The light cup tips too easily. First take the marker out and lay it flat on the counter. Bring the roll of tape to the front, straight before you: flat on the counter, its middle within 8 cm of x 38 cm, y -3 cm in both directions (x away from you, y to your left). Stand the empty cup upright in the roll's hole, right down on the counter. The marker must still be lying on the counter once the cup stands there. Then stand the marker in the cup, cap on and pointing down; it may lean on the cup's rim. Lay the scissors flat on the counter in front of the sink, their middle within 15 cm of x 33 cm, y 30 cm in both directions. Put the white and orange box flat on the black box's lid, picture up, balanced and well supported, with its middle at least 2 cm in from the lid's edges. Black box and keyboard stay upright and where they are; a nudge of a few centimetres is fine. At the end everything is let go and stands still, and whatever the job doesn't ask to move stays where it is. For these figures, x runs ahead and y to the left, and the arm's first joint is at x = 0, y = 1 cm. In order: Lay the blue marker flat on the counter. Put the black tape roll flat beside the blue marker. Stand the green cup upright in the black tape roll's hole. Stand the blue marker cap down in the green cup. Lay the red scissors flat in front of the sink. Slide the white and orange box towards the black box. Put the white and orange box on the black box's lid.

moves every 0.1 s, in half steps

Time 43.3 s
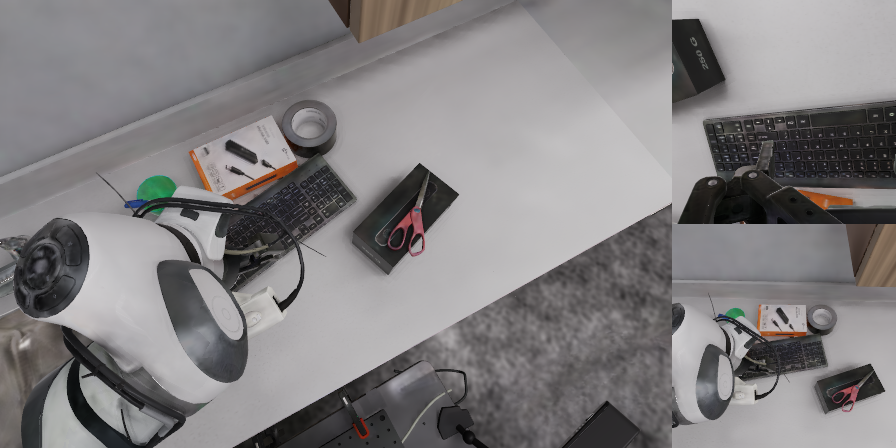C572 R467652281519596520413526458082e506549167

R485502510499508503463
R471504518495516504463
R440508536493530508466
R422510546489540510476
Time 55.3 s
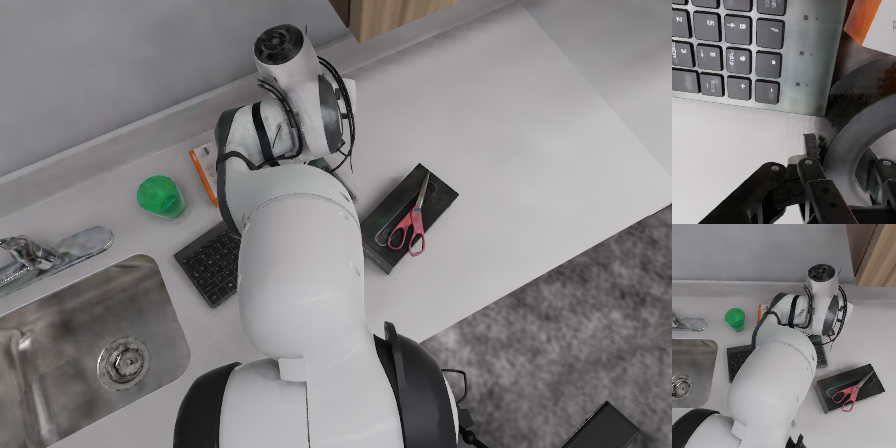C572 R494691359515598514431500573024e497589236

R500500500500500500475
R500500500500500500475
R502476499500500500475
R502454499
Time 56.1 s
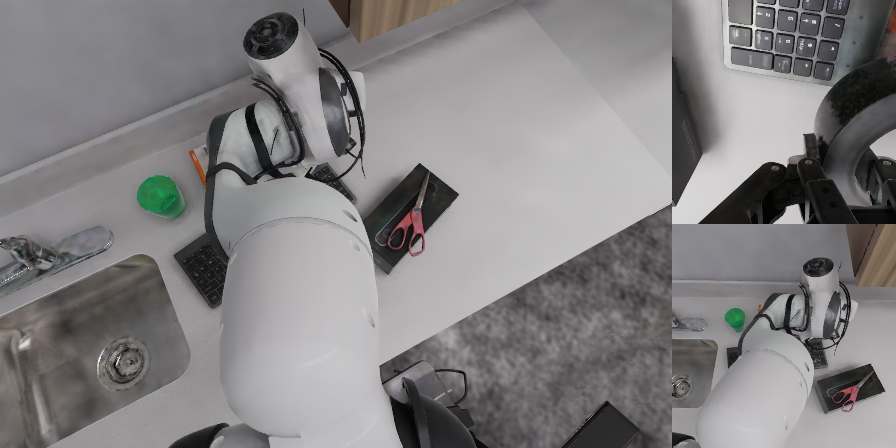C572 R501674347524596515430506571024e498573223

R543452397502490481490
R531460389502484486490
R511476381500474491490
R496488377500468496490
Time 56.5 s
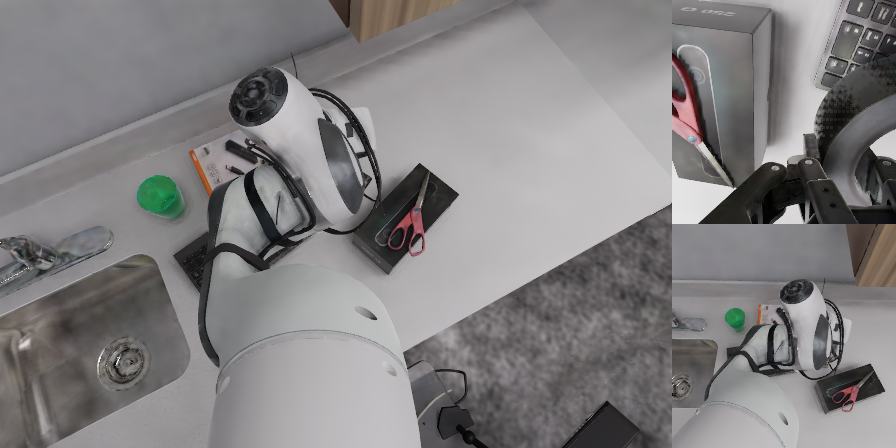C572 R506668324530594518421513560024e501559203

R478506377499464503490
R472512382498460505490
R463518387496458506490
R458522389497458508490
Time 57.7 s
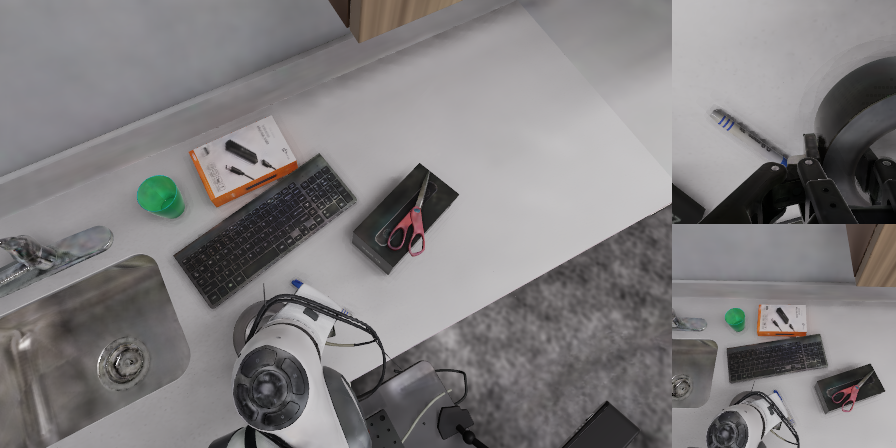C572 R482684259496598521402501479024e518550160

R491546486499494503490
R496538500
R500514509
R498504505
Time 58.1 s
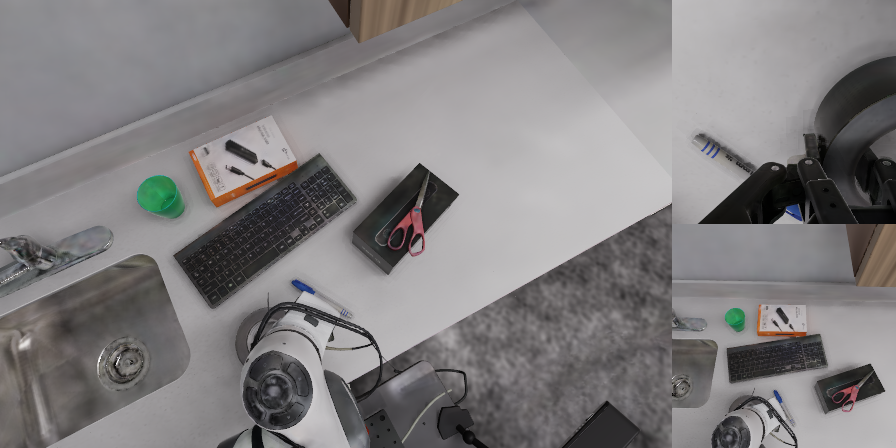C572 R481690258495598520403500477024e515550167

R497496504
R499496503
R499496503
R499496503
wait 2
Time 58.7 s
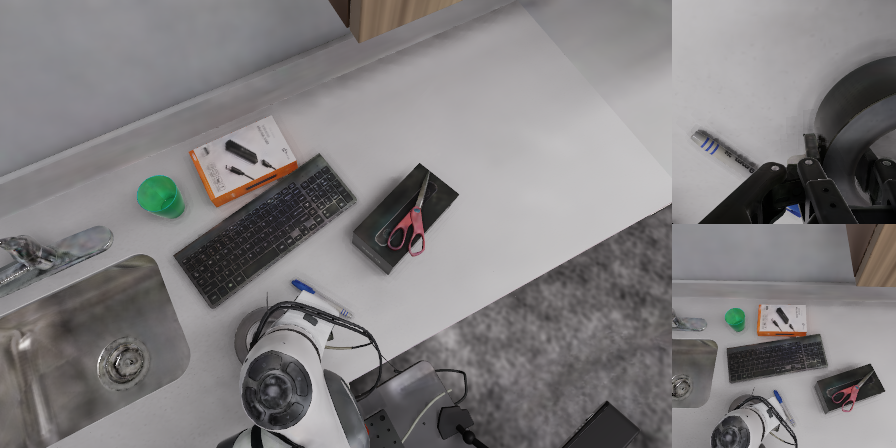C572 R481690259495598520403500477024e515550166

hold
R500500500500500500519
R500500500500500500519
R502474495500500500519
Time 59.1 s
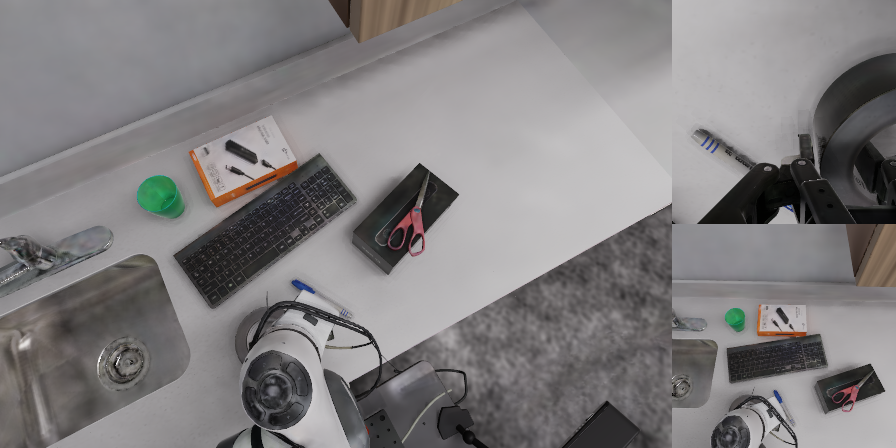C572 R481689259495598520403500477037e516550165

R503450488500500500512
R481430502501486497500
R459430520499472494500
R423458557497454490500
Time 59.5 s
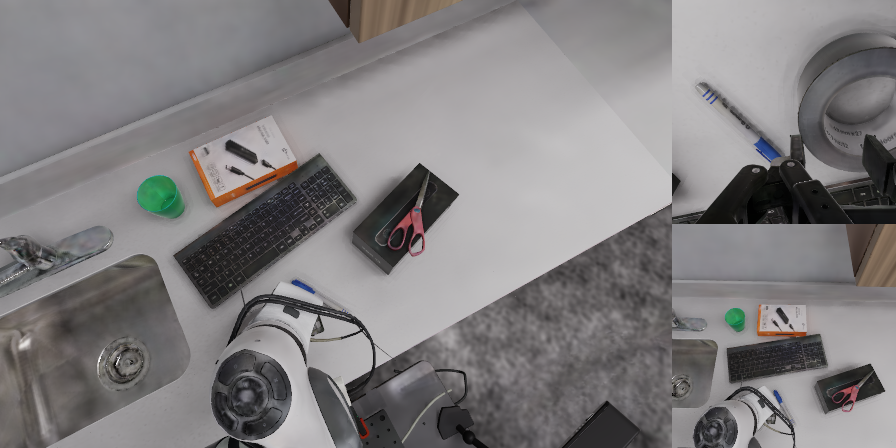C572 R475675261495598521408503462044e521551158

R408478580497442490500
R400494591497438490500
R401490590499436489500
R402482587499434489500
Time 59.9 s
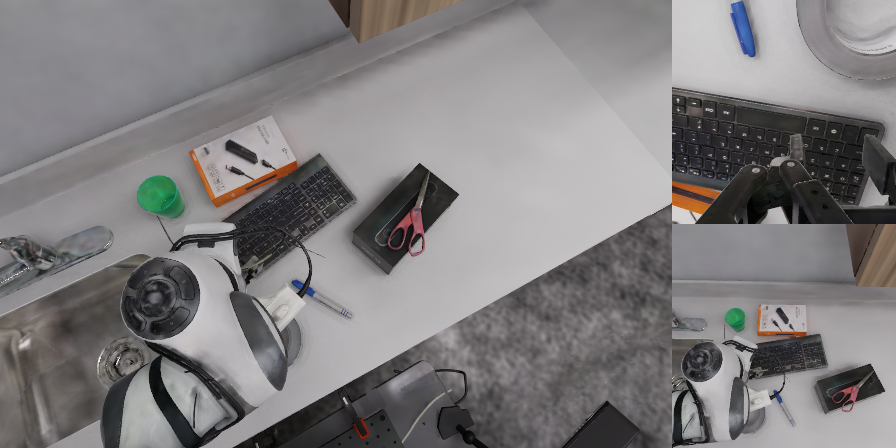C572 R454672279494598519436511424044e509550178

R404486586498434487500
R403488589498436487500
R400486586498436487500
R401486585497436488500
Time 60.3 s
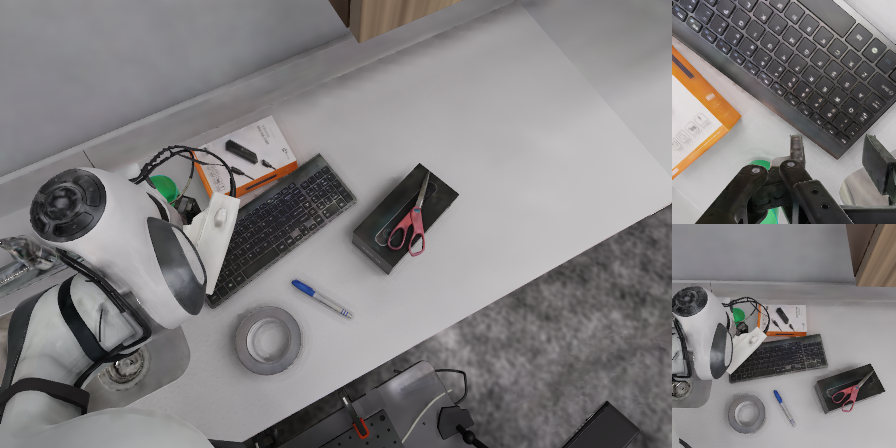C572 R434668296496599516480515403044e490555191

R401488585497436488500
R414490575498448492500
R430492563497460495500
R459496535498474496500
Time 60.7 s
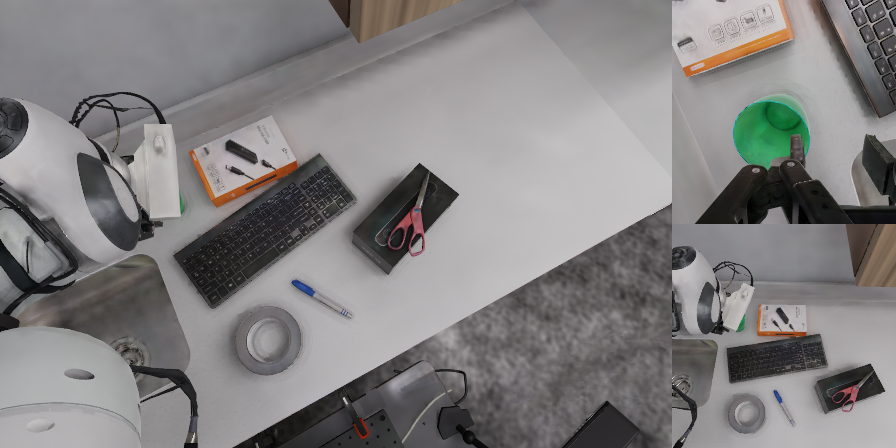C572 R418666310497599515516515402044e477564202

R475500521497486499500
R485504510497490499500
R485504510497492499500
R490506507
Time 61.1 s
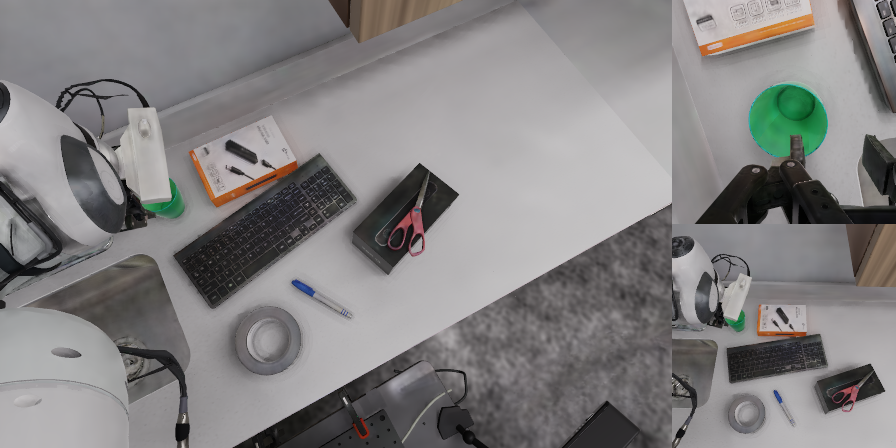C572 R415665313497599514523514404044e475566205

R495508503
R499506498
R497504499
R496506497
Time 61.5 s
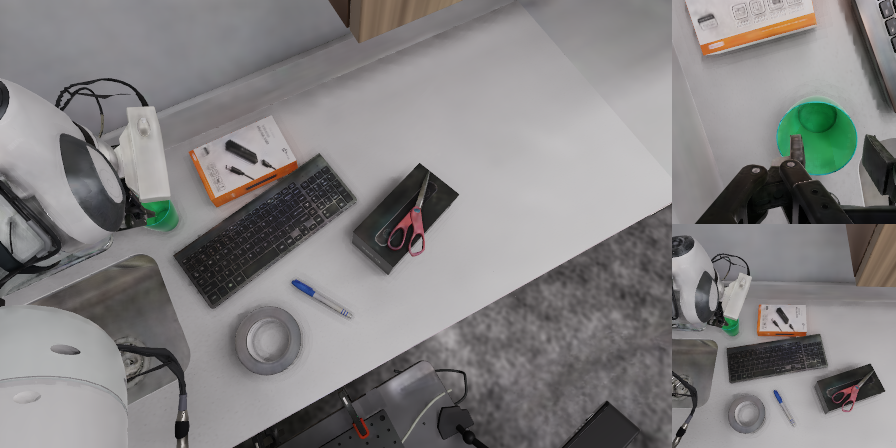C572 R415665313497599514523514404044e475567205

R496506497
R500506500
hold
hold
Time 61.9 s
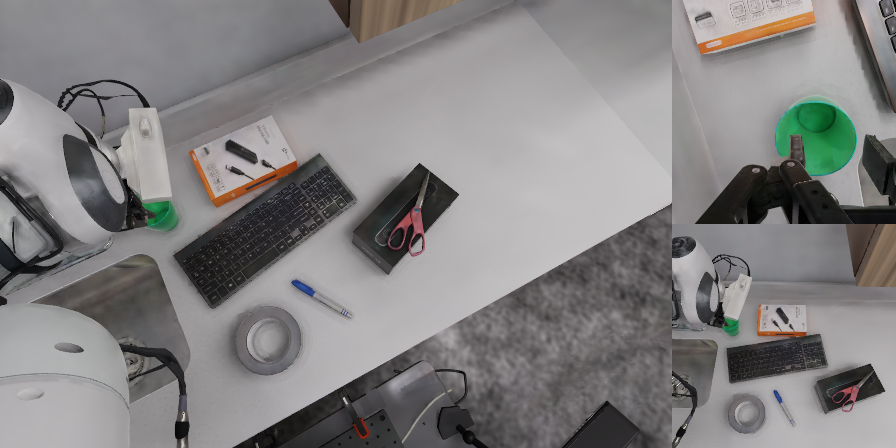C572 R415666313497599513523514404044e475567205

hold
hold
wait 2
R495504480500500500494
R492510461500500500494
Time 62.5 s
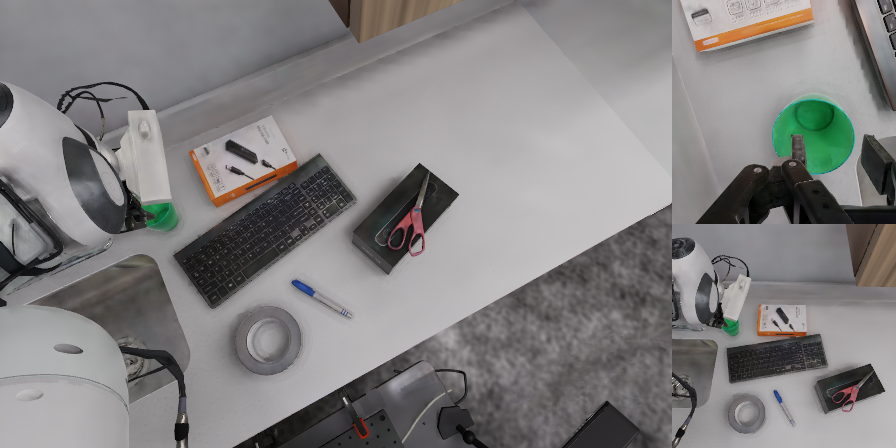C572 R414667311497599513523513404040e475567205

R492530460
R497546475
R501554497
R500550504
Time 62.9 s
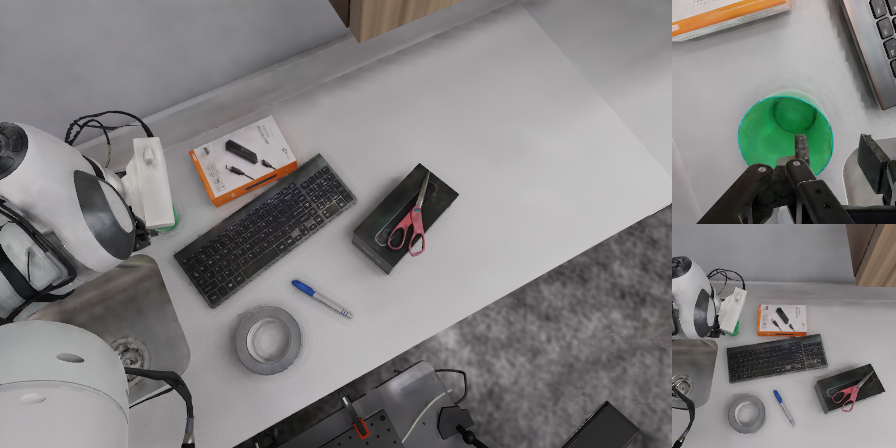C572 R413676307497599513523513404038e474567204

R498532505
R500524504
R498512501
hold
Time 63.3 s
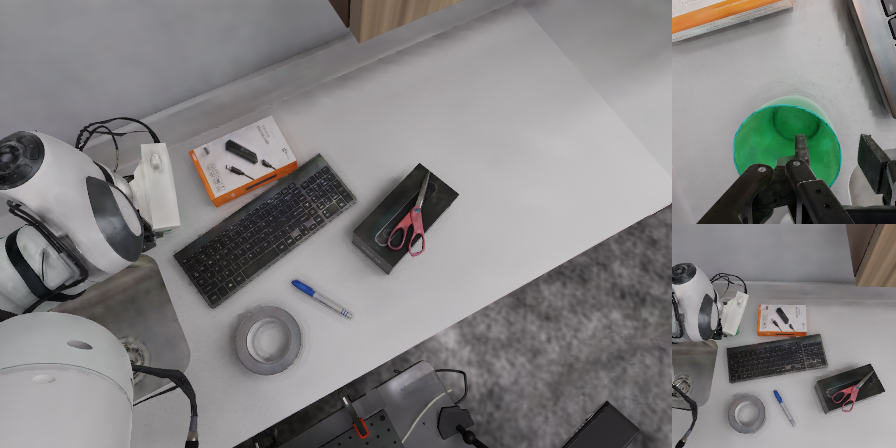C572 R413680308497599513523514404038e472569206

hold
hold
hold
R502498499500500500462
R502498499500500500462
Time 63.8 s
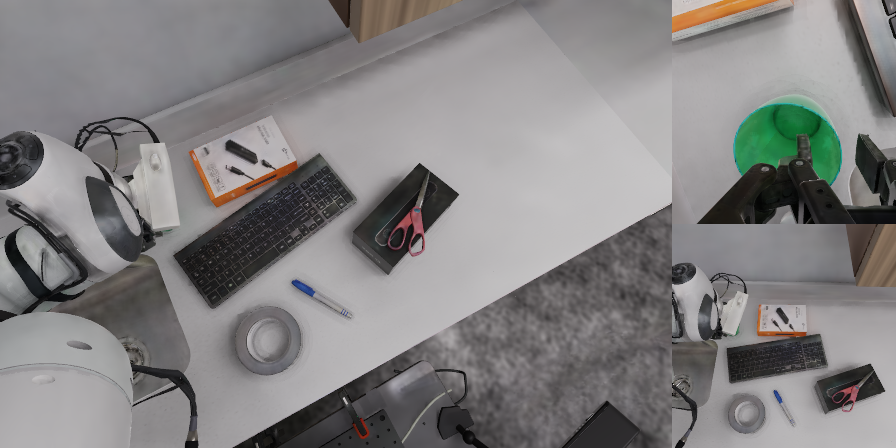C572 R413680308497599513523514404030e472568206

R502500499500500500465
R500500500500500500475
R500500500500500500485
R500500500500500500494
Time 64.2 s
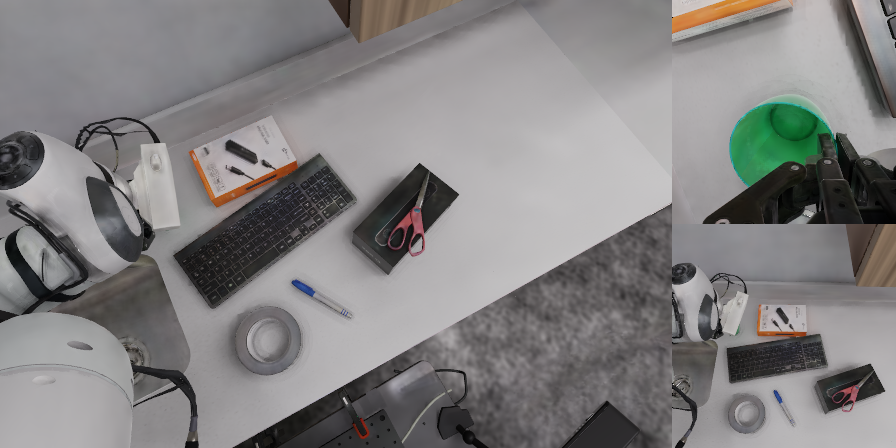C572 R413680307497599513523514404004e472568206

hold
hold
R500474500
R500450500
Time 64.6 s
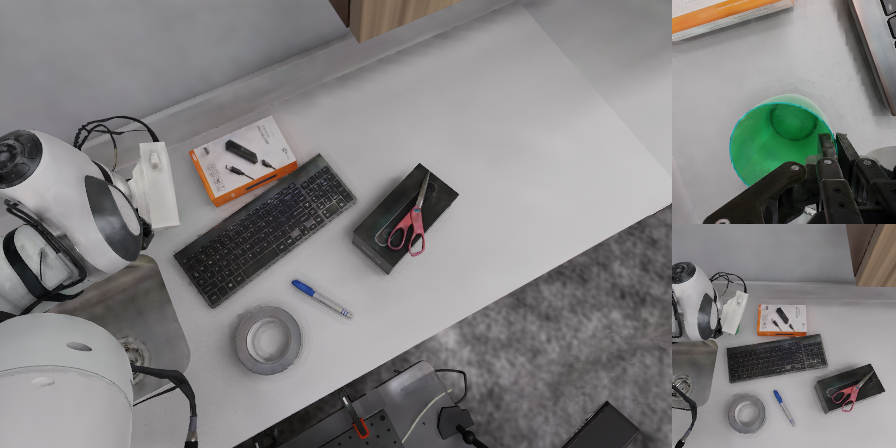C572 R413677308496599513523514404004e474567205

R523432473500516500496
R544436450500532500496
R571462417501548497496
R580476404501558497496
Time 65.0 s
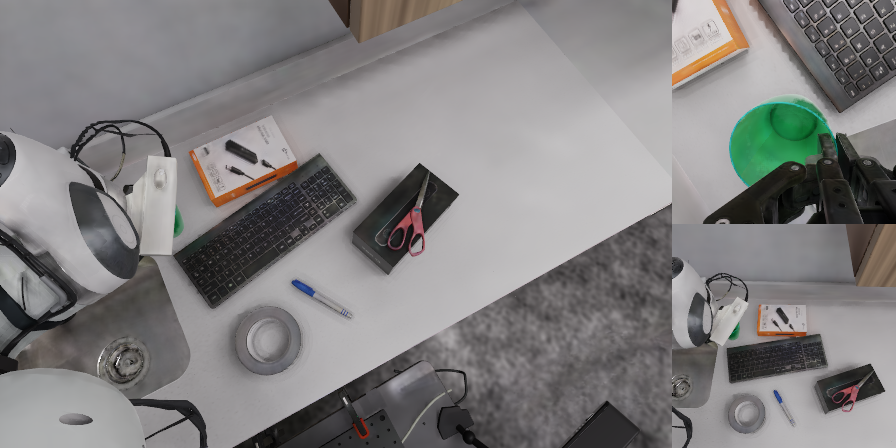C572 R422666296500599513496513401003e484558195

R586486398501562497496
R584482404502562499496
R584480404504562498496
R585480401502562499496
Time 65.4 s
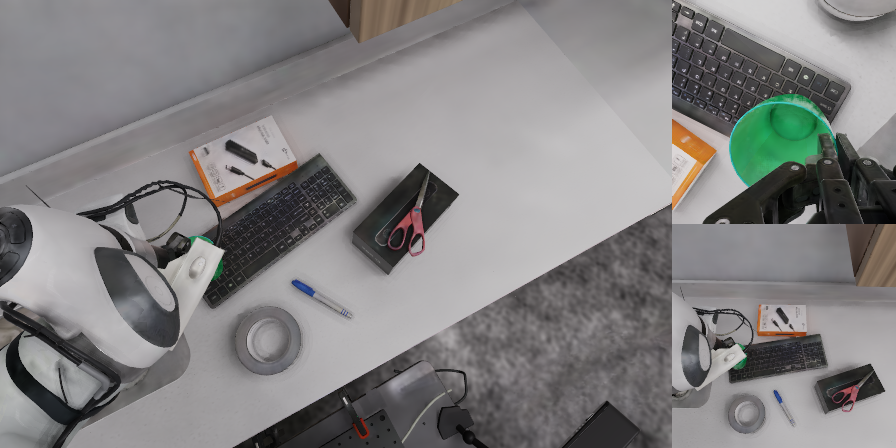C572 R440662276506599512451513414003e503551180

R583482400502562499496
R584482402502560499496
R574496413501554497496
R565508422502548499496
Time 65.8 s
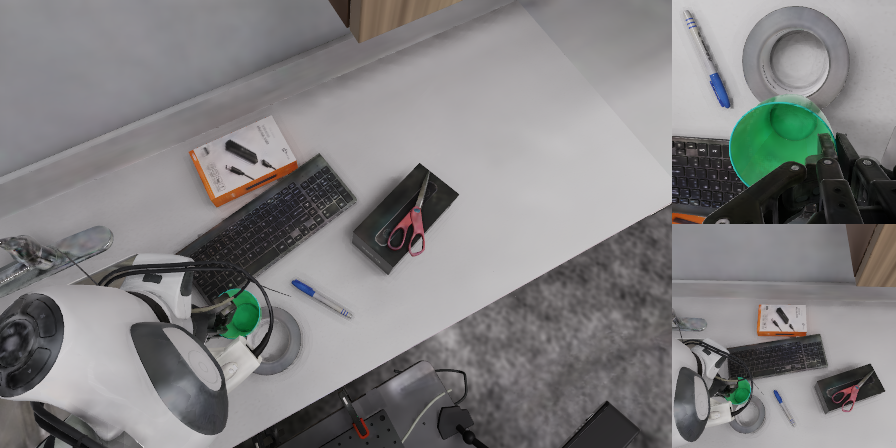C572 R456660256511599508420514442003e520550166

R546518449502534499496
R530520466502520499496
R511512486500510500496
R502504499
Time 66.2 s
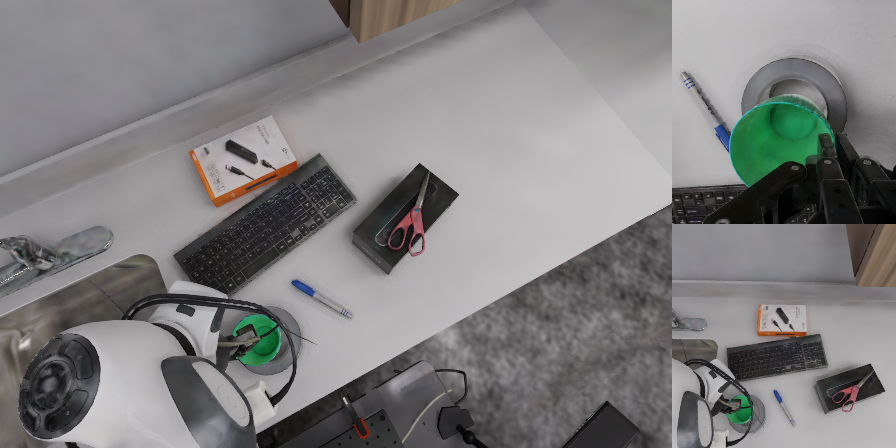C572 R461663250512599507413514453003e525552160

R500498504
hold
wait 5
R501520502
R503540501
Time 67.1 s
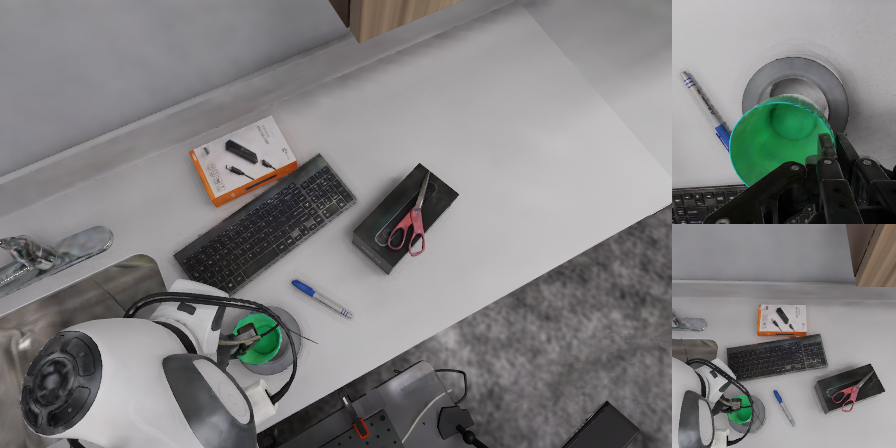C572 R461665250512599507413514453003e524551161

R503556501
R503556501
R503546501
R503540501
